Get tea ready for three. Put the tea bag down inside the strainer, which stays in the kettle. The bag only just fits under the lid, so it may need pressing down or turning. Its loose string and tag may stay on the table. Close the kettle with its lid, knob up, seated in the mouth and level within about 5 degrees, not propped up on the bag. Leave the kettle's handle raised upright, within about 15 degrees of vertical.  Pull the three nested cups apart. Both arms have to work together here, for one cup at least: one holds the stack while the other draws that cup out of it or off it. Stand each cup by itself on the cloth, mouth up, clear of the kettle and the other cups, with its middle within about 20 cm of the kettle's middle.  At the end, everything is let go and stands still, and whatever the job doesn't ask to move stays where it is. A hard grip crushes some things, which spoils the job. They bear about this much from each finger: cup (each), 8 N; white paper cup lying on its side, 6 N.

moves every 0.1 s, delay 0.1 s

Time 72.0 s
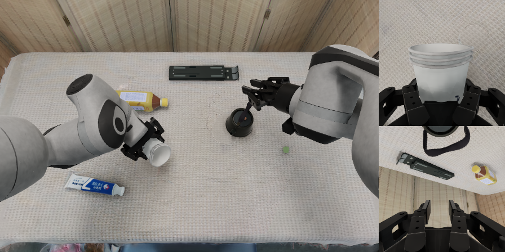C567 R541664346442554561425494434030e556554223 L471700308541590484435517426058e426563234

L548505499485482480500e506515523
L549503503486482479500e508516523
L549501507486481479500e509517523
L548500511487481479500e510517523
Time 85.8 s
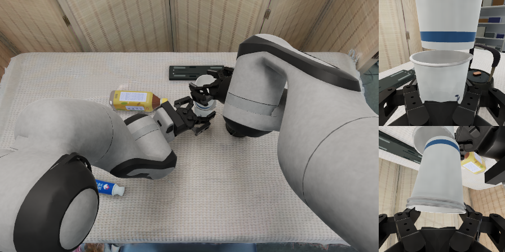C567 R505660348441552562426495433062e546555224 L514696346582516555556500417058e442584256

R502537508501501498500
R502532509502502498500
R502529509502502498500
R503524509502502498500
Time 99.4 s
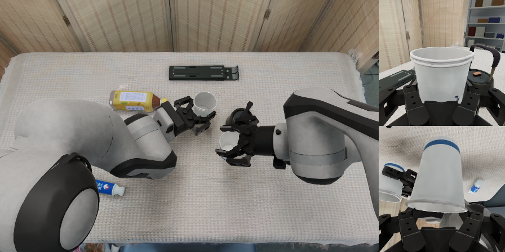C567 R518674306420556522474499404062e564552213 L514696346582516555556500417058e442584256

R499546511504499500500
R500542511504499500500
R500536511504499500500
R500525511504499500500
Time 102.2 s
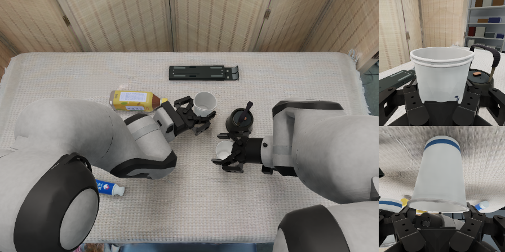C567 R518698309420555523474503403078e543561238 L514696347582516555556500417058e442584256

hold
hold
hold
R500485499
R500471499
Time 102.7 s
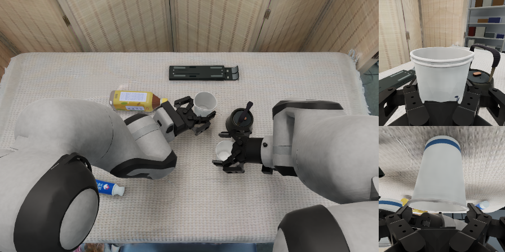C567 R518698309420555523474503403085e544561238 L514696347582516555556500417058e442584256

R500457499
R501447499
R498446506500506500500
R495450510500511500500
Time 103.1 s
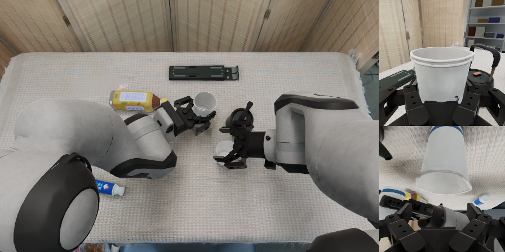C567 R518689311420556522475502403085e548558232 L514696347582516555556500417058e442584256

R491462519499515500500
R488473526498517500500
R487483527498517501500
R487488533498518501500
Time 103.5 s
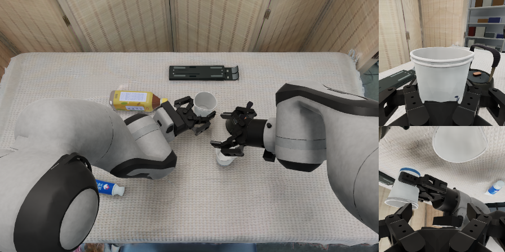C567 R516678318423555533462502407085e554554222 L514696347582516555556500417058e442584256

R488491539497520501500
R491494534497517500500
R491496536497517500500
R492498535498517500500
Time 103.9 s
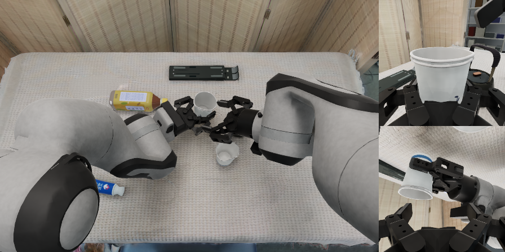C567 R512673328428553545447500415085e552554222 L514696347582516555556500417058e442584256

R493499535498517500500
R495501525498512499500
R496502522498510499500
R498502519498510500500
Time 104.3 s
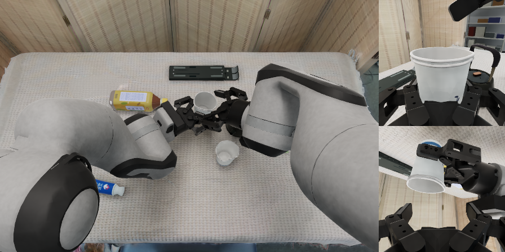C567 R509672337434552554436499423085e548555225 L514696347582516555556500417058e442584256

R499501519498510500500
R499501516498509500500
R498501514498508499500
R498501513498508499500
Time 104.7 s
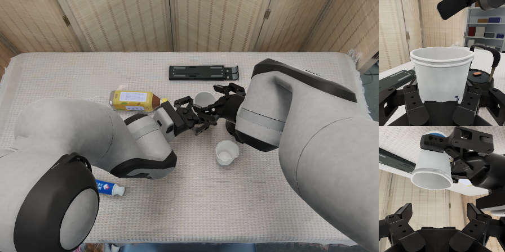C567 R508671341437551559431498428085e545556227 L514696347582516555556500417058e442584256

R498502512498507499500
R498502511498507500500
R499502510498506499500
R500503507498505499500
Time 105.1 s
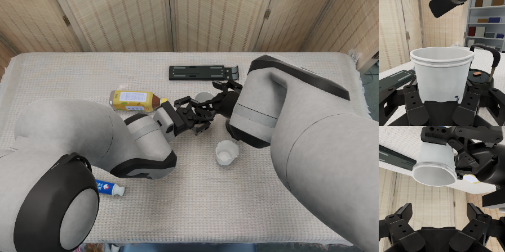C567 R507670344439550562428497431085e544557228 L514696347582516555556500417058e442584256

R501503504498504499500
R501503502498504499500
R501503501498503499500
R501503501498503499500
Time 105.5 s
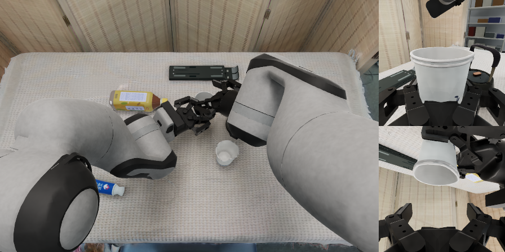C567 R507670346440550563427497432085e543557228 L514696347582516555556500417058e442584256

R501503501498503498500
R500502501498502499500
hold
hold
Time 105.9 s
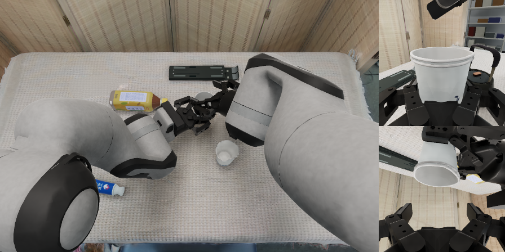C567 R507671346442551563425497434085e542557228 L514696347582516555556500417058e442584256

hold
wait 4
R498507503
R495513507
R493520510
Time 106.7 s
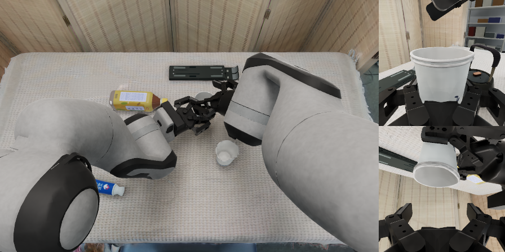C567 R507671346442552563425496434085e541558229 L514696347582516555556500417058e442584256

R491522511
R491519509
R494516507
R496513505502499502500
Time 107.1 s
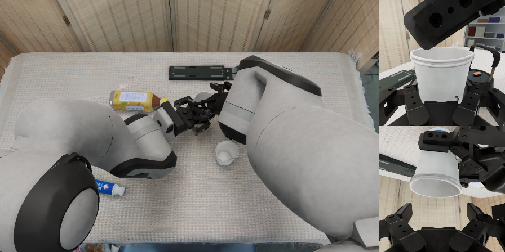C567 R505677348443553563424496435085e537560233 L514696347582516555556500417058e442584256

R497509504503499502500
R498508503503499502500
R498507503503498501500
R499505503504498501500
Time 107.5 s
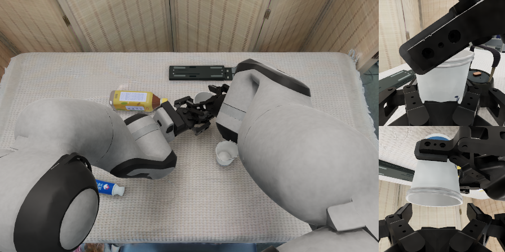C567 R504681348443553562424494435085e535562235 L514696347582516555556500417058e442584256

R499505503504498501500
R499505503504498501500
R500504503504498500500
R500501503504498500500
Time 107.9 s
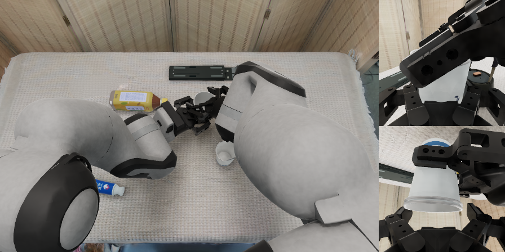C567 R504683348443553562424494435085e533563236 L514696347582516555556500417058e442584256

R500499503504498500500
R500497503504498501500
R500497503504498501500
R500497503504498501500
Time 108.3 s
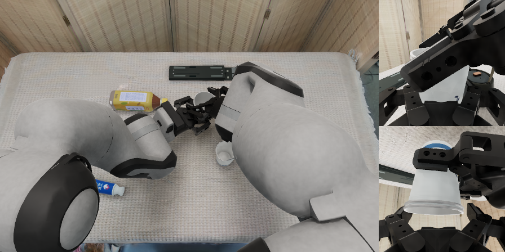C567 R504684348443553562424494435085e533563237 L514696347582516555556500417058e442584256

R501498502503499500500
hold
hold
hold
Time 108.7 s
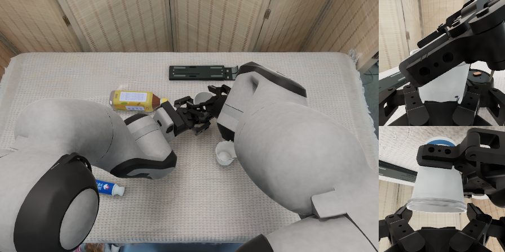C567 R504683349442551563425496434085e533563237 L514696347582516555556500417058e442584256

hold
hold
hold
R500500499500500500477
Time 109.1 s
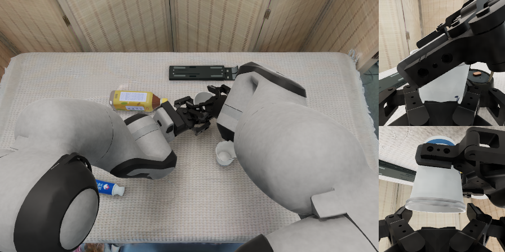C567 R504683349442551563425496434085e533563237 L514696347582516555556500417058e442584256

R500500499500500500477
R500500499500500500481
R500500499500500500490
hold
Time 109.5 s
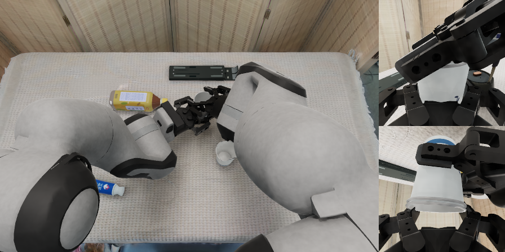C567 R504683349442551563425496434062e533563237 L514696346582516555556500417058e442584256

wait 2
R501494499
R501488499
R501481499
R502473499
R503462499
R504454498
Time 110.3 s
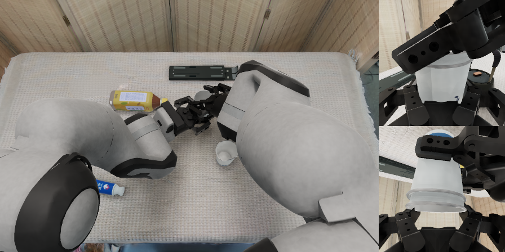C567 R503680350442550564425497434062e535562235 L514696347582516555556500417058e442584256

R504448498
R504445497
R503445496
R503446496
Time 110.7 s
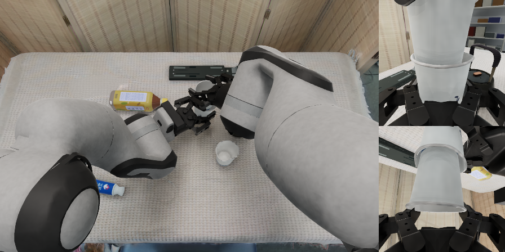C567 R504667351441550564425498433062e541558230 L514696347582516555556500417058e442584256

R502461496497501501500
R501476496497501501500
R501489496497501500500
R501498495497501499500
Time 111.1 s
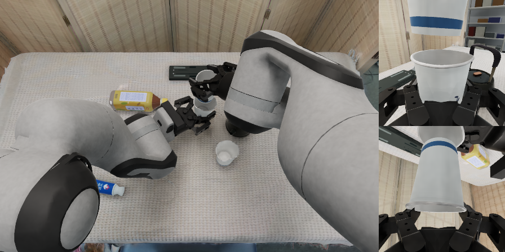C567 R505656351441549564426497433062e546555224 L514696347582516555556500417058e442584256

R501500495496501499500
R501500495497501499500
R501498497
R501497498
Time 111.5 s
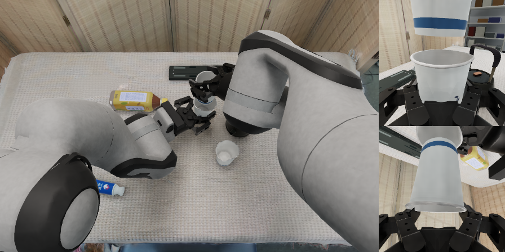C567 R505656350441550563425497434062e547555224 L514696347582516555556500417058e442584256

R502497499
R502498499
R502499499
hold
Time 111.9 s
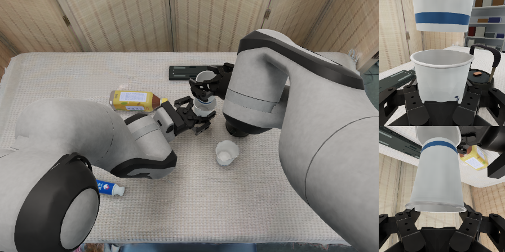C567 R505656350442551563425496434062e547555223 L514696347582516555556500417058e442584256

hold
hold
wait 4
R505488495500497499500
R511475489499493499500
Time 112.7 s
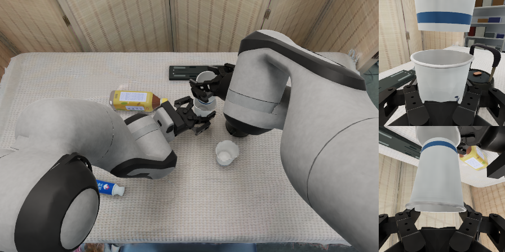C567 R505656349442551563425496434062e548554222 L514696347582516555556500417058e442584256

R512473488499494499500
R520476479500491500500
R526485470500488500500
R528493466499486500500
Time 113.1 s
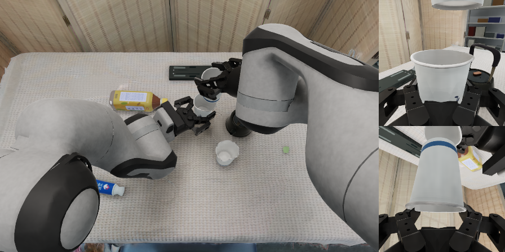C567 R509650347439554558431499428062e554553218 L514696347582516555556500417058e442584256

R530496462499484501500
R530496460499482502500
R527496461499483502500
R528495461499482502500 L500502500
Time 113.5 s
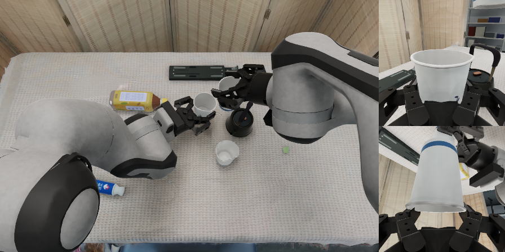C567 R519649338432556547443500418062e563552212 L514696347582516555556500417058e442584256

R528495460500482502500 L500503500500500501500
R526495463500483502500 L500504500
R527495463500482502500 L500506500
R528495463501481502500 L500508500499500502500
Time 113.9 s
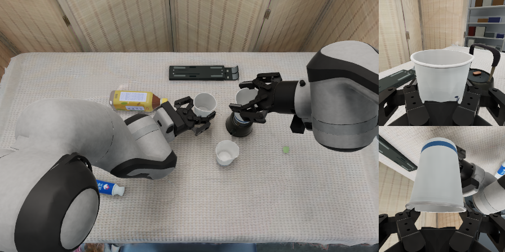C567 R529649327425557533459499409062e570552206 L514696346582516555556500417058e442584256

R528495465502482502500 L500508501
R530496466503482503500 L501509501
R531495466503481503500 L501510501
R530495470503481502500 L501510502
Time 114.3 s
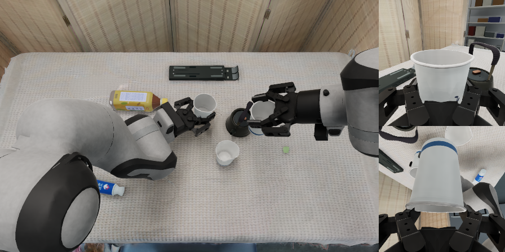C567 R538649316419556519475497403062e573553203 L514697346582516555556499417058e442584257

R529503473504481502500 L501511502499500503500
R529511475504481502500 L501512503499500503500
R523526483503486501500 L502513504499500503500
R518537490502491500500 L502513504499500504500
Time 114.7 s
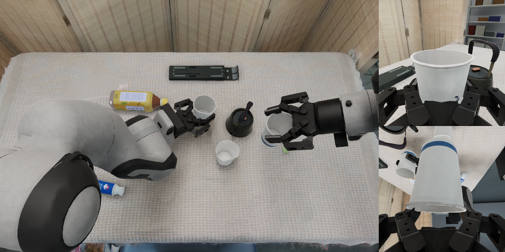C567 R546650307415553506492499400062e574553204 L514699345582517555556499417058e442585257

R511544498501494499500 L502514505500500504500
R505546503501496499500 L503514506500500504500
R502547507502497500500 L503514507500500504500
R502548508 L504515507500500504500
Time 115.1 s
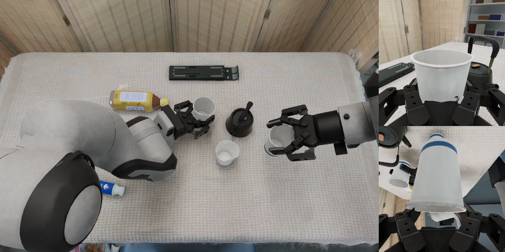C567 R549661303415553502497499400062e568553214 L514701345582518555556498417058e442586258

R503548508 L504515508500500504500
R504548509 L504515508500500504500
R505548509 L503515508500500504500
R504548510 L503515508500500504500
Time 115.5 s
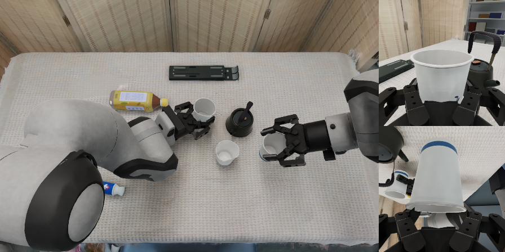C567 R548674303416554501498499400062e559556228 L514703345581520555556498417058e443587258

R504547510e482528557 L503515508500500504500
R503542510e487528551 L503514508501500504500
R503536510502499502500 L503513508501500504500
R503524510503500503500 L502511507501500504500
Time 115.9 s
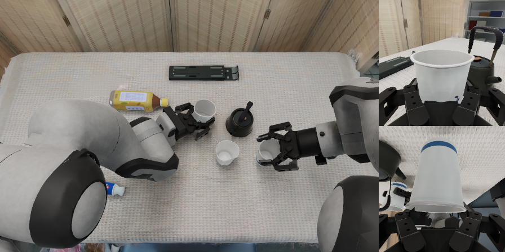C567 R549687303417555500499498400062e553561240 L514705345581521554556497417058e443588259

R502519511503500503500 L502510507501500504500
R502516511503500503500 L502510507501500504500
R501515511503500503500 L502509508501500504500
R501515510504500503500 L502509508501500504500
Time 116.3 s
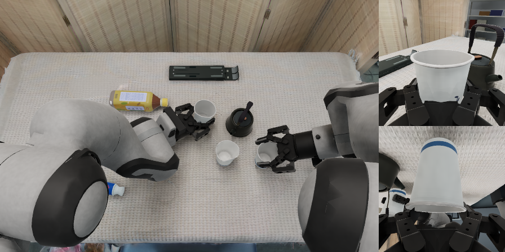C567 R549692303417555500499497400062e551565245 L514706345581522554556497417058e443589259

R501514510504500503500 L502509508501500504500
R501514510504500503500 L502509507501500504500
R501514510503500503500 L502509507501500504500
R501512510503500503500 L502509507501500503500
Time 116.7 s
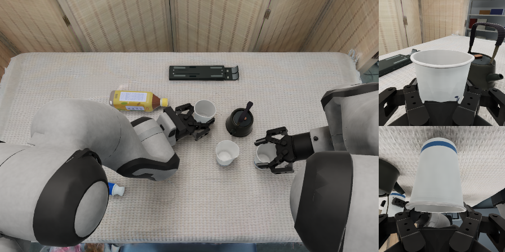C567 R549695303417555500499497400062e550567248 L514707345581523554556498417058e443589260

R501510510503500503500 L502509507501500503500
R500507510504500503500 L502508507501500503500
R500505510504500503500 L502507506501500503500
R500503509504500504500 L502505505
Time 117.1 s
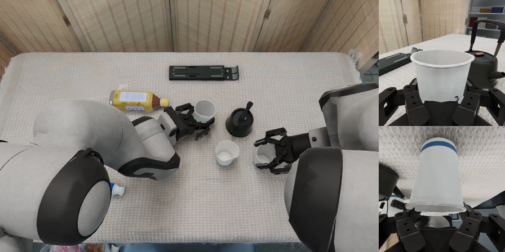C567 R549697303417556499499497400062e550568250 L514708346581524554556498417058e444589260

R500503509504500504500 L501503503
R501504508503500503500
R502504505
R501503503
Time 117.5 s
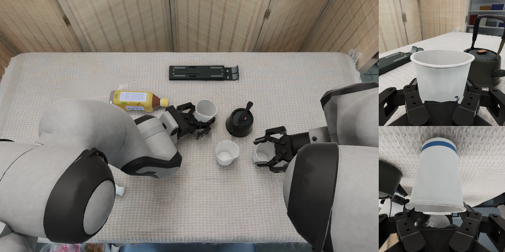C567 R549697305415553501499500400062e550569252 L515709347580525554556500417058e445591260

hold
hold
hold
hold
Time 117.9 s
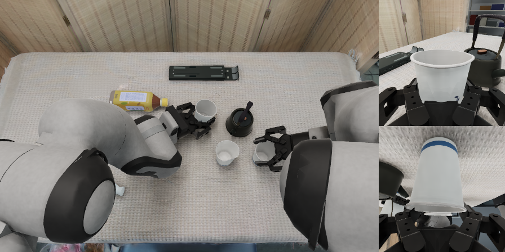C567 R549698305415553501499500400062e550571253 L515709347580525554556500417058e445591260

hold
L500499499
L500499498
R500499499500501499523 L500498498500500500527
R500499499500501499523 L500498498500500500527
R500499499500501499519 L500498498500500500524
R500499499500501499511 L500498498500500500516
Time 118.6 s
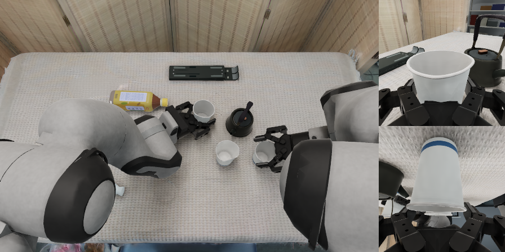C567 R549698305415553501499500400079e550571253 L515709347580525555556500417073e445591260

L500498498500501500507
L500498498
R499498499 L500498498
R498498499 L500498498
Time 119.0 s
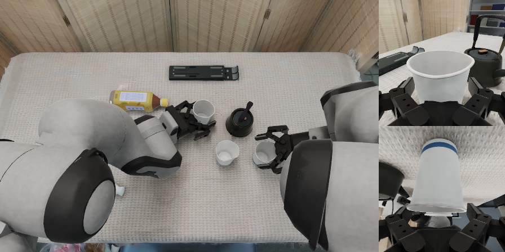C567 R550698305415553501499500400085e550571253 L514709347580525555556500417085e445591260

R498498499 L500498498
L500498498
L500498498
L500498499
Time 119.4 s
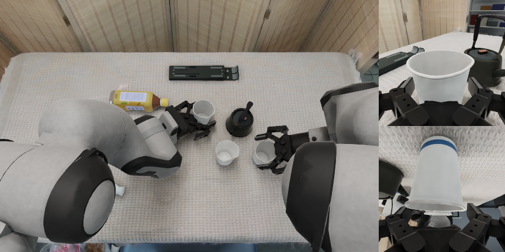C567 R549698305415553502499501400085e550570252 L514709347580525555556500417084e445591260

hold
hold
hold
hold
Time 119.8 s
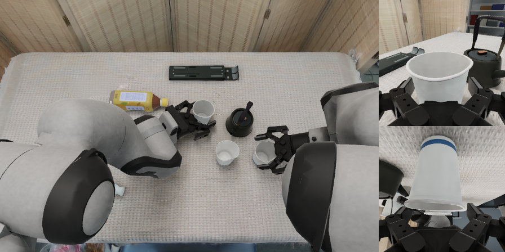C567 R549698305415553502498501400085e550570252 L515709347580525554556500417084e445590260

hold
hold
hold
hold
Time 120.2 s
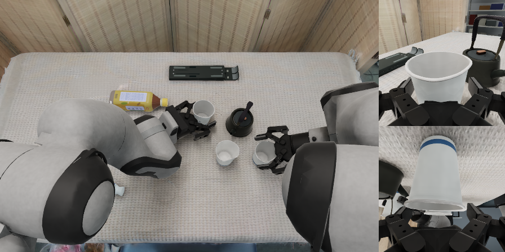C567 R549698305415553502498500400085e550569251 L515709347581525554556501417084e444590260

R501490501 L492494495
R501479501 L483487491
R501469500 L475477487
R502461498 L470468485
R512457495 L466452487
R523455494 L464440488
